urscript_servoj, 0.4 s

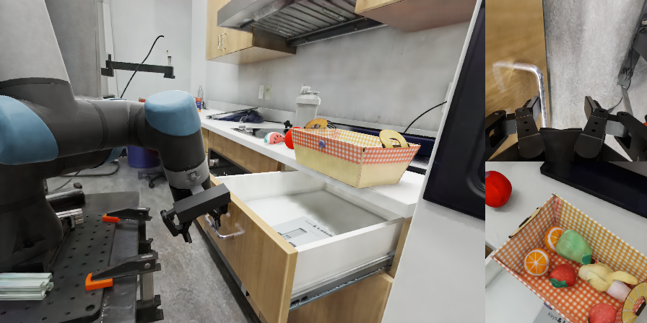R joints -225 -88 159 -160 -68 37, 330 -8 -113, 25 29 -92, -95 -8 -28, 55. Camera 217 -464 175, 38 89 -26, 92 -38 7
servoj([-3.9272, -1.5277, 2.7714, -2.7910, -1.1807, 0.6535])
rq_move(90)

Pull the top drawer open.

servoj([-3.9996, -1.6999, 2.7866, -2.5746, -1.1922, 0.5664])
